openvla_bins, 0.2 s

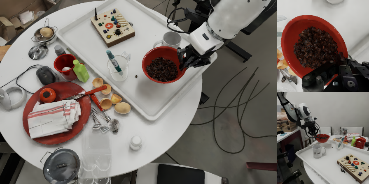R 164 -89 679, -28 41 87, 95 24 20, 4. Camera 684, 0 -46 -89

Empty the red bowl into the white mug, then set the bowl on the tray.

144 104 122 127 135 119 0
